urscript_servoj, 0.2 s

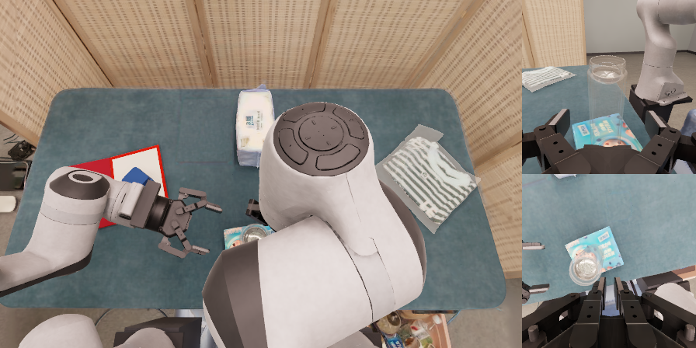R joints 17 -46 15 -149 11 105 -6, 263 -68 347, 0 0 -100, -25 -97 0, 11. L joints -69 -11 80 -157 -56 102 107, 284 77 203, -24 -93 -26, -97 25 1, 85. Camera 157 -23 868, 36 -1 -93, 0 -100 1
servoj([0.2935, -0.7947, 0.2546, -2.6076, 0.1863, 1.8254, -0.1073]) # right
rq_move(221) # right
servoj([-1.2109, -0.1920, 1.3967, -2.7478, -0.9804, 1.7880, 1.8698]) # left
rq_move(0) # left

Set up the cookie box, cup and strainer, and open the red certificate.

servoj([-1.2165, -0.2129, 1.4014, -2.7533, -0.9792, 1.8026, 1.8680]) # left
